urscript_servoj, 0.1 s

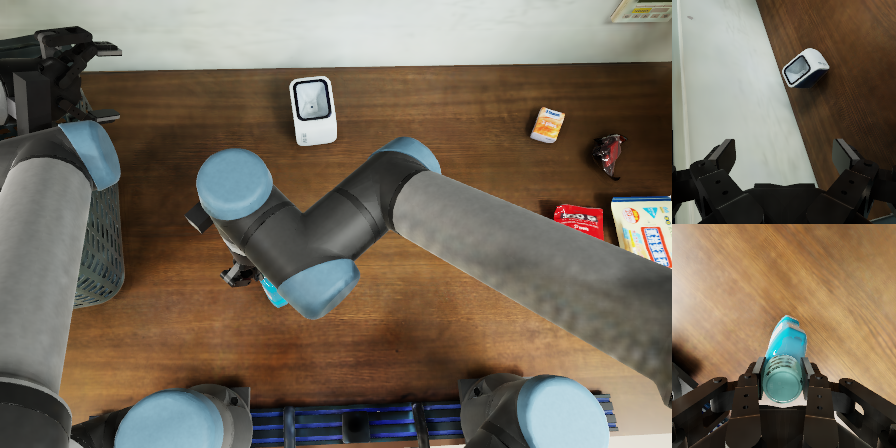R joints -139 -89 121 -122 -90 -5, 245 142 168, 0 0 -100, 72 -69 0, 30. L joints -164 -96 125 -150 -136 127, 465 341 337, 55 -58 -60, -56 27 -78, 85. Camera 19 57 894, 37 -4 -93, -4 -100 2
servoj([-2.4218, -1.5515, 2.1044, -2.1234, -1.5769, -0.0865]) # right
rq_move(164) # right
servoj([-2.8552, -1.6800, 2.1800, -2.6212, -2.3684, 2.2107]) # left
rq_move(1) # left

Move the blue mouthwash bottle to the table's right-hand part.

servoj([-2.4222, -1.5745, 2.0783, -2.0789, -1.5769, -0.0879]) # right
rq_move(254) # right
rq_move(0) # left
